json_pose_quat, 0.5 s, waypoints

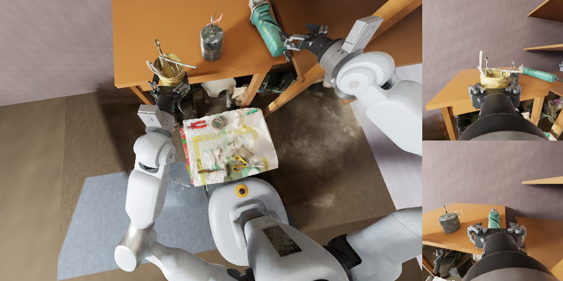R 801 -232 626, 94 8 -33, 8 -100 0, 101. L 763 216 596, 93 -31 -18, -32 -95 0, 90. Camera 398 174 1022, 20 -5 -98, -26 -97 0
{"right": {"position": [0.801, -0.232, 0.626], "rotation": [0.022, -0.815, -0.034, -0.578], "gripper": 0.101}, "left": {"position": [0.763, 0.216, 0.596], "rotation": [0.106, 0.757, -0.122, 0.633], "gripper": 0.090}}

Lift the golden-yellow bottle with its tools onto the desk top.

{"right": {"rotation": [0.023, -0.815, -0.034, -0.578]}, "left": {"position": [0.829, 0.213, 0.640], "rotation": [0.100, 0.760, -0.115, 0.632], "gripper": 0.049}}
